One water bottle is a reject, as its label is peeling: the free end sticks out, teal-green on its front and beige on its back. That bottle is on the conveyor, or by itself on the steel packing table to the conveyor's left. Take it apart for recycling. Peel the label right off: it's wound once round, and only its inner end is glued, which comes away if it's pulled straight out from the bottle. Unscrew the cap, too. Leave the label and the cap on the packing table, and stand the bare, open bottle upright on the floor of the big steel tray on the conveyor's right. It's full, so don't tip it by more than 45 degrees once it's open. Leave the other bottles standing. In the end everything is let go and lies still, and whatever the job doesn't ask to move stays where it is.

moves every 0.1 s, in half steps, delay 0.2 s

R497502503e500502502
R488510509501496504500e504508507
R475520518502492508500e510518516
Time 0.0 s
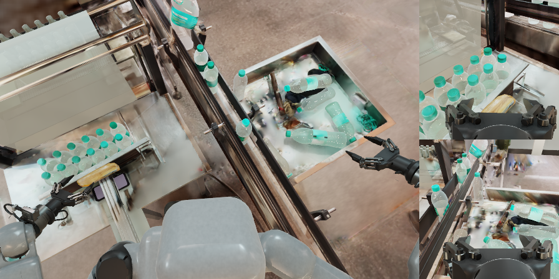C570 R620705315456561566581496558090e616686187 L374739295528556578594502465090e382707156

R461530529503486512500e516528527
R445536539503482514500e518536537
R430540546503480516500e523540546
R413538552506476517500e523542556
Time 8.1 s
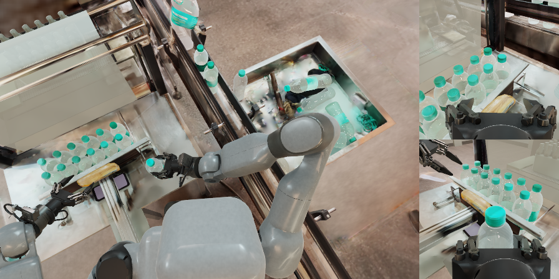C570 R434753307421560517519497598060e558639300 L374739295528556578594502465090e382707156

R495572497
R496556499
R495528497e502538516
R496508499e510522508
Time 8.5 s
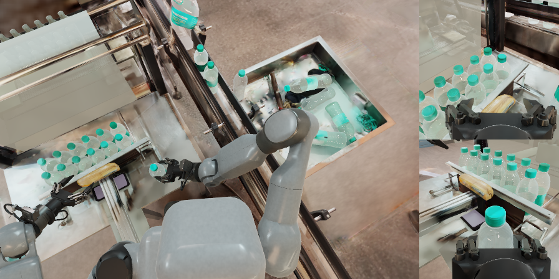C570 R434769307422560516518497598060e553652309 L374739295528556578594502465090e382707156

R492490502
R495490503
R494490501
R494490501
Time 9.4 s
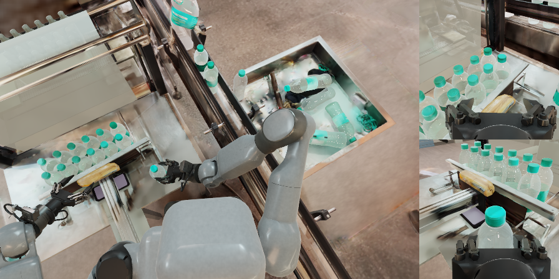C570 R433772306422560516518497598060e553657311 L374739295528556578594502465090e382707156

hold
R500504500
R500508500
R500512500e516528509
R502516500e521536510
R502514502
R502514502
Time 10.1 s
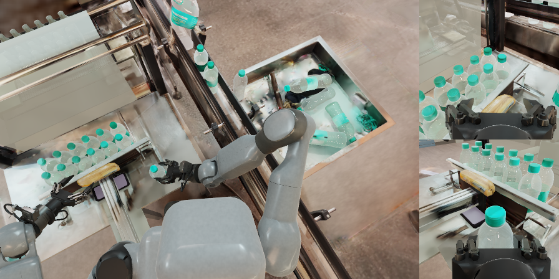C570 R433772307421560516518497598060e554659312 L374739295528556578594502465090e382707156

R504518499
R506522499e512530508
R500500500500500500490
R500500500500500500490
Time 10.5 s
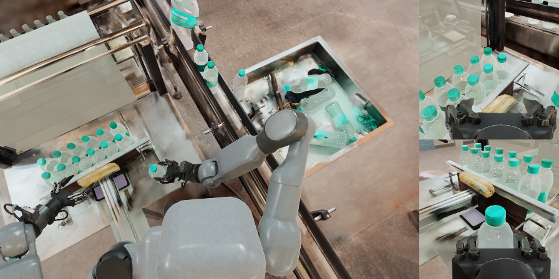C570 R432772307420558516518497598060e556662312 L374739295528556578594502465090e382707156

hold
hold
R500504498
R500504498e490492500
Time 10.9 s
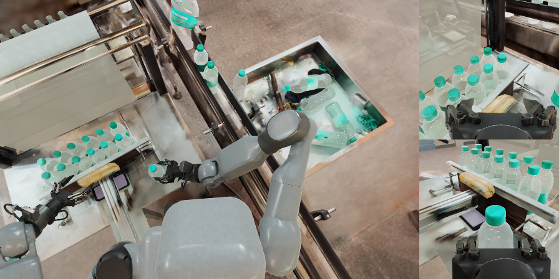C570 R432772307420558516518497598060e558664313 L374739295528556578594502465090e382707156

hold
Re504504501
hold
R502502502
hold
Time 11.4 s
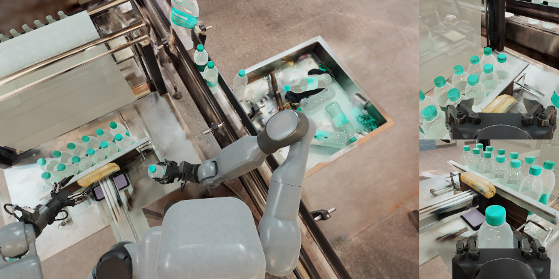C570 R431772307420558516517496598060e557664313 L374739295528556578594502465090e382706156

hold
R502506500 L520502506496514501500
R502510500 L539502510493528504500
R502510500500500500520 L555502516487540507494e429432551
R502508500500500498520e513518501 L564504521486548509494e418424572
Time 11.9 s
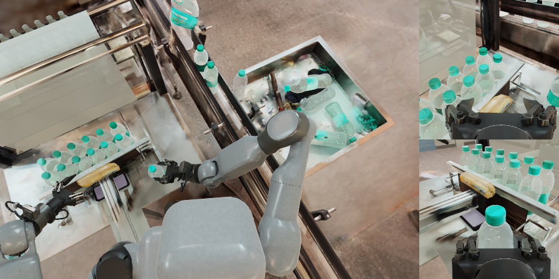C570 R431772307420558516517497598060e558664313 L377739295534557575591502458090e378704158

R503506497500500498525e515518503 L574508520484556512491
R500500500498500500514 L572506521487556513494
R517492494498500500508 L573504525489556515492
R534482495 L575504524489556515495
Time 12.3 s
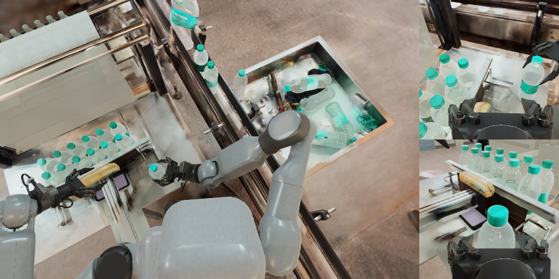C570 R432773307420558516517496598084e560666313 L391740298553567553570502428082e363694174

R553472490499504496500 L579504525489554517493
R563468488500508492500 L579504525490552521495
R558482483496518482486 L589506521489542531491
R551498478494528473486 L597508519489532541493
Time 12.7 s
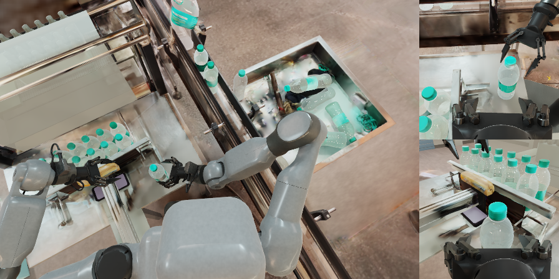C570 R437771306421559516518497598088e564663311 L405742302560575527540501408075e351691196

R534504468492528471477 L592510510494528536491
R510500471495512485484 L546502502495504526494
R494496483499498496490 L518500498496492517500e522314518
R511508487495512487500 L537504502492482537500e594168561
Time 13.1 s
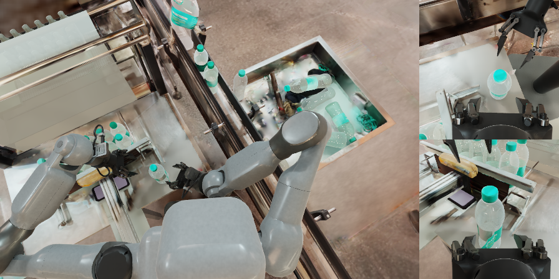C570 R450770302437573528538497593068e564656308 L424744305543590507514501401064e347687229

R522514481488524476489 L540510497488472556500e694068596
R515512466487522476489 L511516493486456575500e783046601
R508506474490516484487e467520516 L459516501489446578495e803120561
R504506481493512487492e481528515 L437510512496446573495e792224533
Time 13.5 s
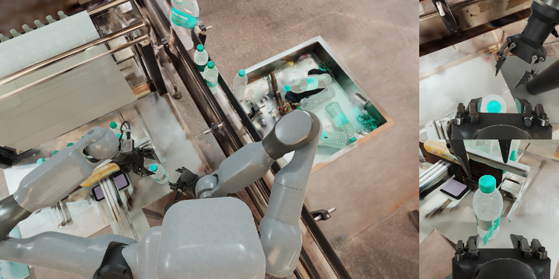C570 R454773300451582530550497587057e558655310 L443745304538593499508496400062e357659244

R499504486494506493495 L442502517503462549500e696350507
R492500490 L466496512504488520500e573454496
R497498495 L490500502
R497500497
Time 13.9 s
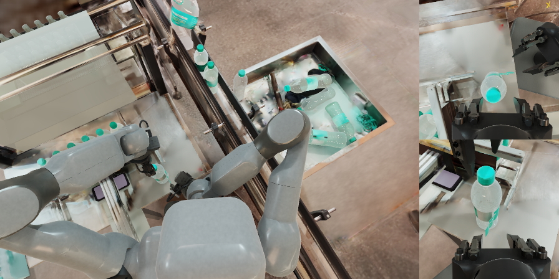C570 R456774297460586531556497582047e553658311 L438747305505600500532499405057e395615252

R497498497
R497498497
hold
hold
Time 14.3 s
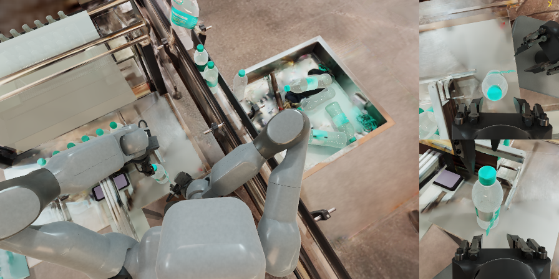C570 R456774297460586530556497583047e553658312 L437747305504600501533499405057e396615252

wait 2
R485518505 L497516505
R471534508 L496534511
R465552510498500500495 L497544505498498500492e538496534
R463560510498500500495e466574524 L498542502498498500492e552490531
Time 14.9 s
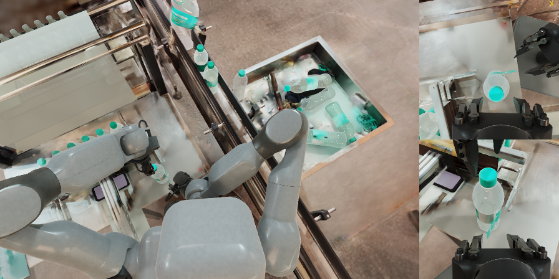C570 R453775298460586531556497583047e552660313 L437749306504600501532500405057e397615254

R472558510500500498493e481580523 L492536500498500502493
R477550505498500498495 L495532497
R486528501498500500460 L500518498500500500469e527494512
R496512499498500500460e498516502 L502506498500500500470e529490502
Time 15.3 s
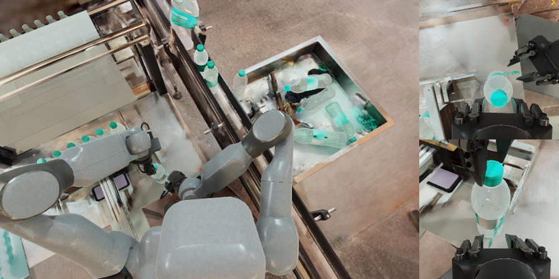C570 R447785301459586531556497583040e546671316 L436757307504600501533500406049e403615260

R499504496500500500473 L496500499500500502479
R500500500500500500492 L498498500500500500489
L498498500500500500489
L498498500500500500489
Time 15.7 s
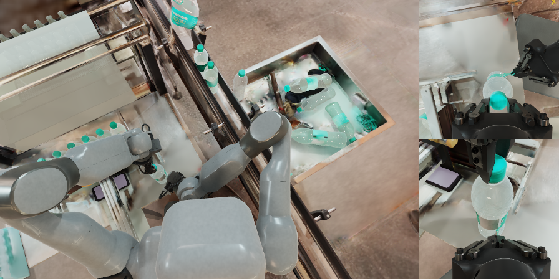C570 R446788301459586530556497583003e545675317 L437758307504600501533499406030e406614261

L500500500
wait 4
R502494500 L500492500500512500490
R504488499 L500486500500524500490
R509488496500498500498e529514500 L502488502500542500490
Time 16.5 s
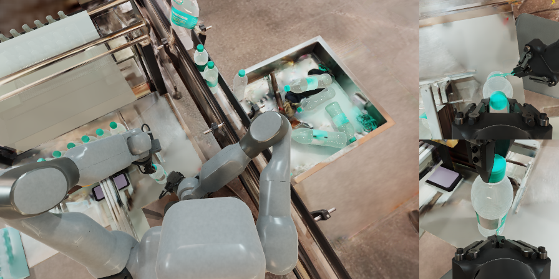C570 R446788301459586530556497583003e546675317 L436758307504600500531499405030e406614261

R518492496500496500498e537522500 L504492501500554500490e496498491
R521496493 L503496497500570500490
R525498494498496500498 L503498495500582498490
R525500494 L501500496498584498490e462514496
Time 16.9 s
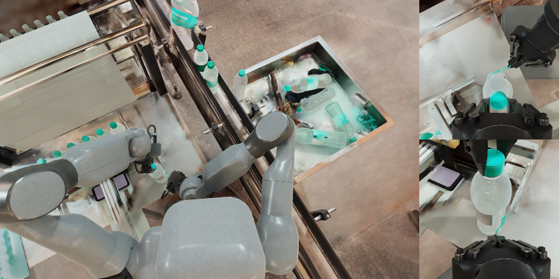C570 R448786300459586530554497584003e550676317 L436756306503600500497500400030e405614259

R529500500502496500498e540510495 L501500496498584500490e452520498
R528502498e541512493 L505500497500586498490
R530502497498496500498 L505502495498586498490
R529502500 L501502496498584500490
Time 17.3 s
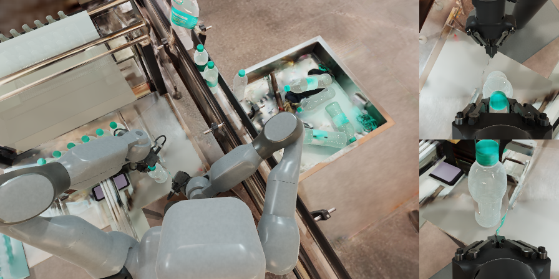C570 R453785300458586528551497586003e557676316 L435756306502600498438499422030e399616258

R532502505500496500498 L503500497500586500490e452524496
R531502503 L503500495500586498490e438536497
R536502504500496498498 L505502495498584498490
R536502504 L505502497498584498490
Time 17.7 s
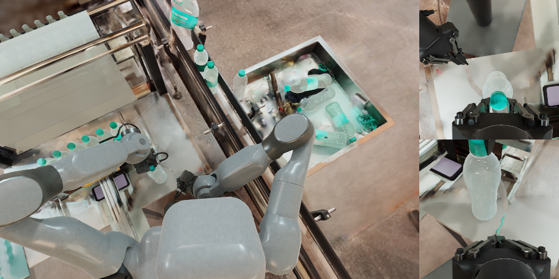C570 R458785299456586526548498588003e565676314 L433756306499600497403499475030e392619257

R537502508500498500498 L505502497498586498490e429560502
R537502508500496500498 L504500499500586498490e499498494
R537502510500496498498 L506500499500586498490
R534498513500496500498 L492498494498590502490e563448490
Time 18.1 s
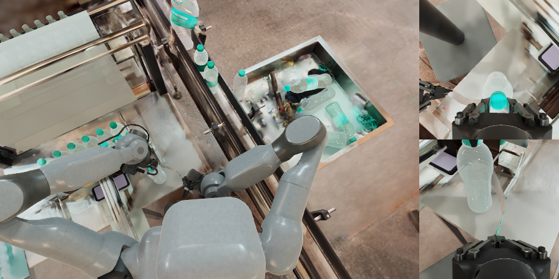C570 R464786300456586525545498589003e572673311 L433756306498600497407499538030e382627257

R534500513 L486500493497594505490e513488495
R535500517 L492500494497598503490
R534500515500498500498 L496500499498600502490
R535500517 L498500500498604500490e525484501
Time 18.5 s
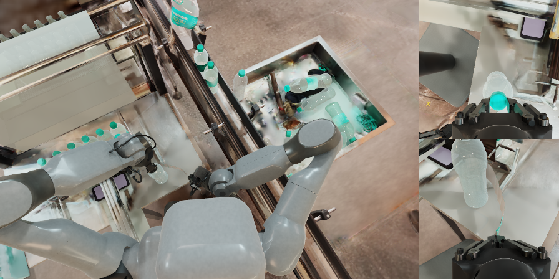C570 R471786302455586523543498590003e581671306 L433756307497600499444499583030e388621255

R533500519e528484477 L496500499498602502490e537476502
R530500522e524484480 L490498500501588504490
R530500524 L497500503500584500490
R527502519 L498502502500584500490
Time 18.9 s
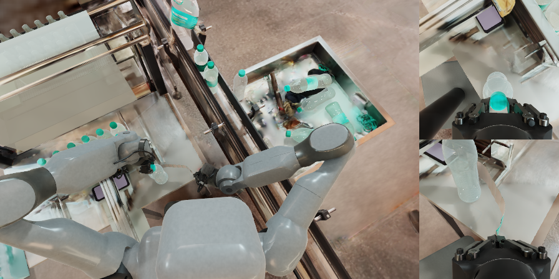C570 R477786305455586522541498591003e588669301 L433756308496600501513499599030e390620256

R523506511 L497506505500584502490
R517508504 L498508502500572502490
R513510503 L502510502498560500490
R509510502 L502508502500544500490
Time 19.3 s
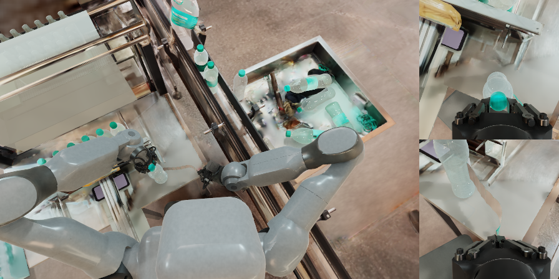C570 R481786308455586523542498591003e592668298 L434756309497600504569499573030e390620257

R504508501 L503508503500532500490e514496509
R506506499 L502506502500516498490e520490506
R508504498 L498504500
R512502499 L497502503
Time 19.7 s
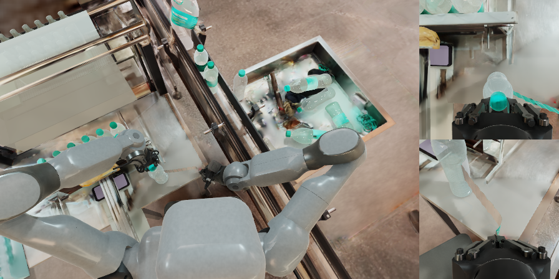C570 R483788308455586523542497591003e593668297 L435758309499600504587499549030e391621259

R516500498
R518500500 Le521488501
R519500502 Le525486503
R521500501 L494500499
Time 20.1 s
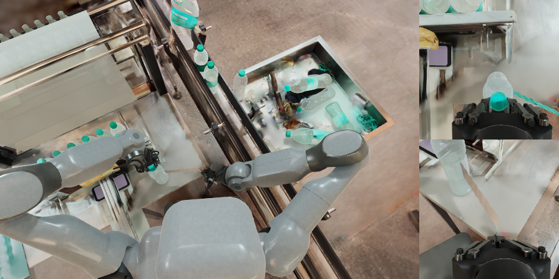C570 R485788308455586523542498591003e596668295 L435758309500600504588498548030e392620259

R521500501 L494500499
R518502498
R516502498 Le523488501
R510502498 Le523488501
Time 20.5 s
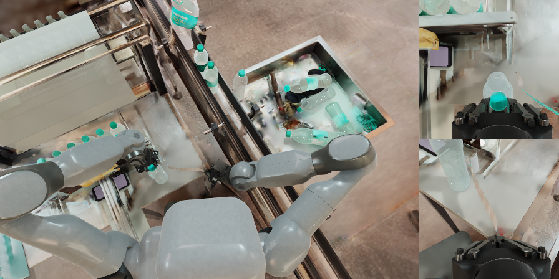C570 R489788308455586523542498591003e599668292 L435758309499600504588499548030e395619259

hold
hold
hold
hold
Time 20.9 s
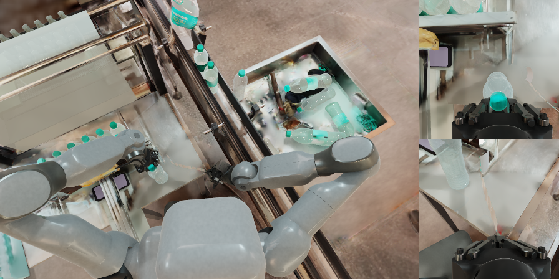C570 R490788308455586523542498591003e600668291 L435758309499600504588499548030e397618259

hold
hold
hold
hold
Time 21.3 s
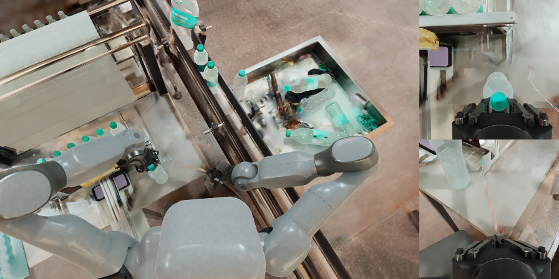C570 R490788308455586523542498591003e600668291 L435758309499600504587499548030e397617259

R485504516500514500498
R470510531500526500498
R448518544500534500498
R438522555500542500498
R429526557500544500498
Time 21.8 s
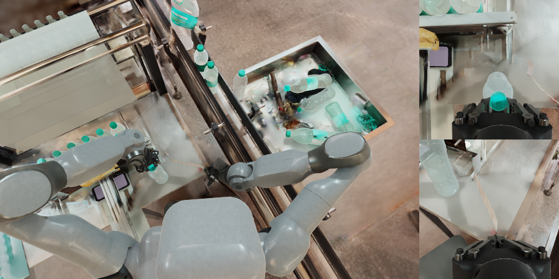C570 R488789314459586530555498583003e594671296 L435758309499600504587499548030e397617259

R424528554500544500498
R434536543500534500498
R447544530498522500498
R469546519498514500498
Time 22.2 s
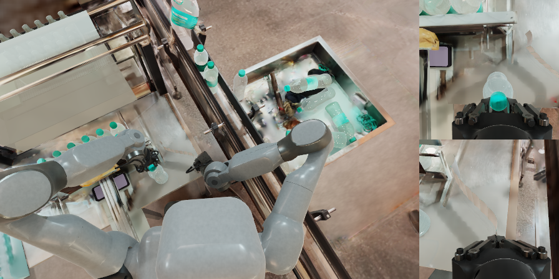C570 R476793326471586542579497561003e576680310 L435758309499600504587499548030e397617259

R482540510500508500498
R490524502500502500526e477510507
R496512499498500498526e486498503
R498502500500500500520
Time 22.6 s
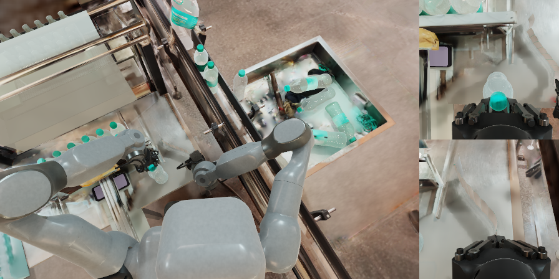C570 R471801330475586544585497553005e566687314 L435758309499600504587499548030e397617259

R498500502500500500506
R498500498
hold
hold
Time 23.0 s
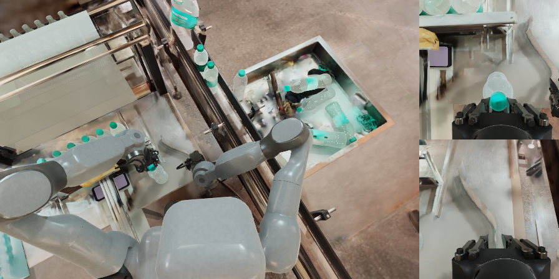C570 R471802330475586544585497553027e565687315 L435758309499600504587499548030e397617259

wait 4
R508482488507496503509
R514462479512492508509
R525442457515486511522
R532426452520482514517
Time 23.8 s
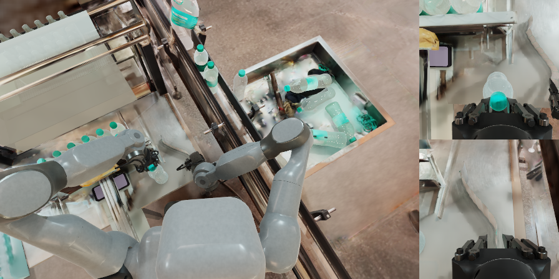C570 R471799329473584546584497555032e567685314 L435758309499600504587499548030e397617259

R501426440518466516527
R471434435518452516519
R440450442514444517522
R422468446509442514513
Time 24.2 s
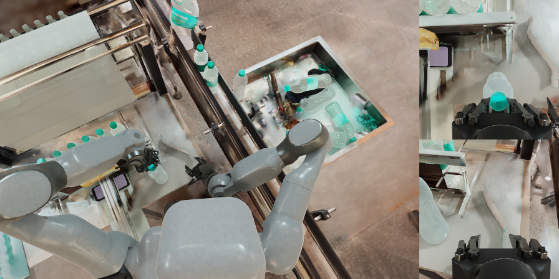C570 R470785320453573549571497571060e577679310 L435758309499600504587499548030e397617259

R413474460509444514517e480468502
R409476461507444513511e467472509
R417498478506460509510
R425516496503476505505
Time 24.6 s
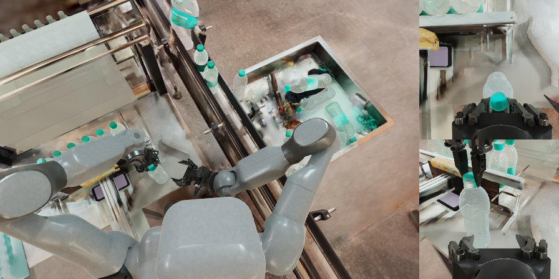C570 R452777308428563528535498594081e577673308 L435758309499600504587499548030e397617259

R434534496500488502500
R441538503
R451536499
R459530499
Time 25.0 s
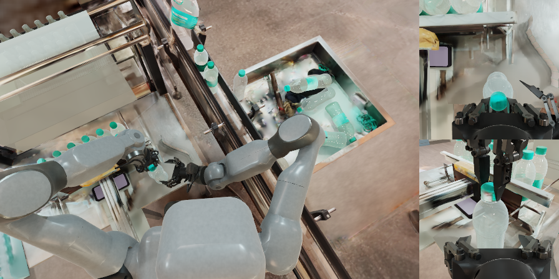C570 R438780308422560519521496598088e567675313 L435758309499600504587499548030e397617259

R475518499498500500460
R491508496498500500460
R499502496498500500461
R500502498500500500481
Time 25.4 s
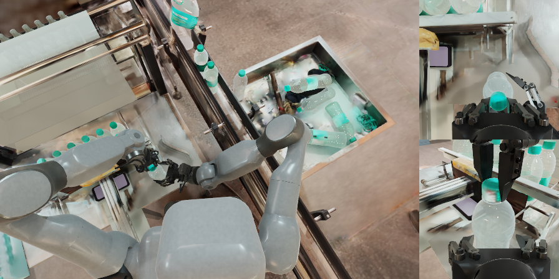C570 R431784309422560518520497598079e560680316 L435758309499600504587499548030e397617259

R500502500500500500486
R500502500500500500486
R500502500500500500486
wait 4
L500502500500472500490
L500500498500442500490
L500498498500434500490
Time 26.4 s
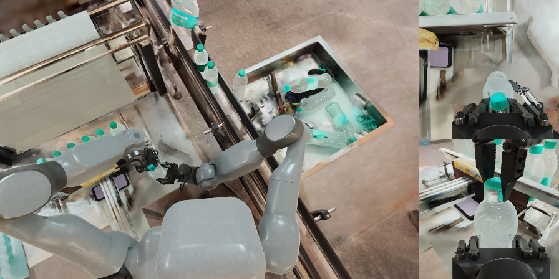C570 R431784308422560518520497598054e560680316 L434758309499600504585499552030e398617259

L499494496498434500490
L500494498498436500490
L500498498500436500490
R504504501 L502500498500434500490
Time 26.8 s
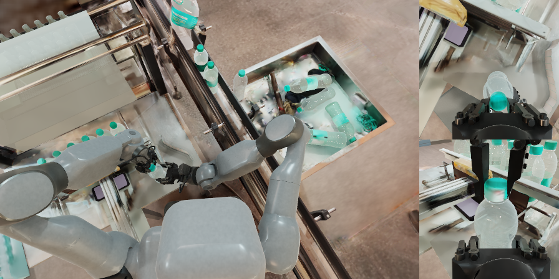C570 R431784308422560518520497598054e560680316 L433758309497600502551500586030e400616258

R504502501 L502500498500434500490
L502500498500436500490e483506496
L502500498500436500490e485506497
L500500498500434500490
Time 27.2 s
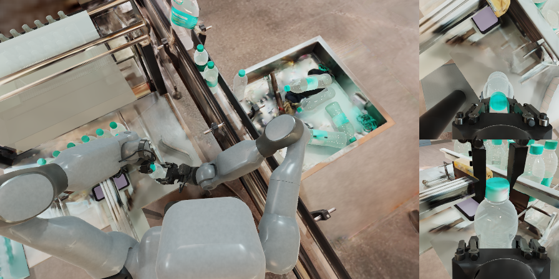C570 R431784308422560518520497598055e560680316 L433758308496600501504500600030e400615257

L500498498500434500490
L500494498500434500490e538480494
L499494496500436500490e558472493
L497498497500464502490
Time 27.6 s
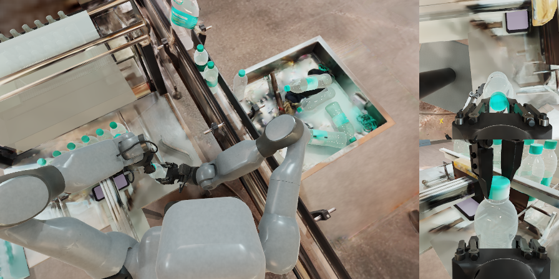C570 R431784308422560518520497598055e560680316 L433757308497600499455500589030e399615256

L497496497498492502490
L497494497
L498492498
L500500500
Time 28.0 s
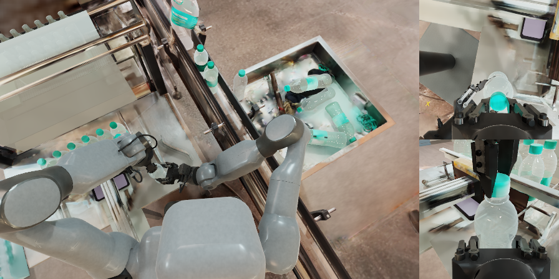C570 R431784308422560518520497598055e560680316 L433756307497600498437499578030e405612255

L500500500
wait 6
L500482498
L497464497500498500490
L485472479502486500490
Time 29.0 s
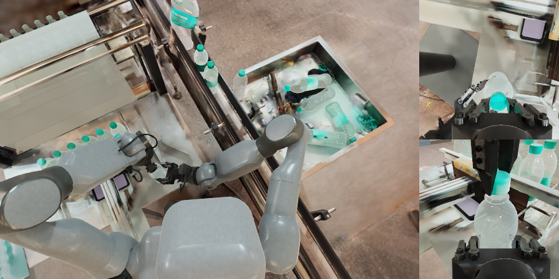C570 R431784308422560518520497598055e560680316 L433755307496600498437499578030e406611254

L476490464502476500490e522478452
R518492500 L467510446500468500490e526480461
R539484501e546488486 L462520447500464502490
R560468501e570472474 L472558459498462500490
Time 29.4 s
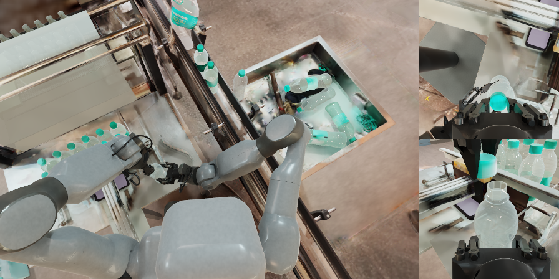C570 R432784308422560518520497598055e561680315 L430751302498600498428500569030e407609248

R566452504 L484592475498462500490
R564432510 L489614480496464501490e467558616
R557420516 L495618485496464501490e446580623
R540408522501502506490 L504620491498464498490
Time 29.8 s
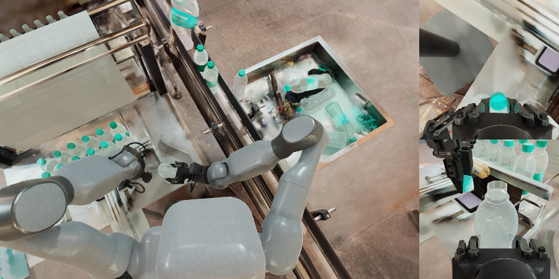C570 R444780307423562517520498598055e573674310 L426764296498600498412499547030e409611255

R528402523503504505490 L503620495498466498490
R520396524503504505490 L499612494498468500490e460606597
R515392519503500505490 L499604496498470500490e454608578
R513390524505500505490 L503578497498480498490
